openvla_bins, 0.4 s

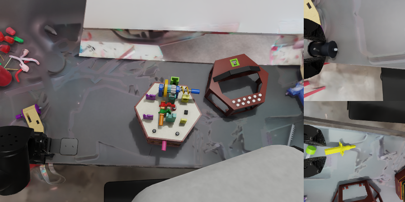R 426 177 833, -27 -10 96, -7 -99 -12, 22. L -369 175 881, -18 29 94, -2 96 -29, 30. Camera 914, 0 -31 -95

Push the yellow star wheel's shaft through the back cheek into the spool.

126 128 140 135 127 125 96 128 128 128 128 128 128 0
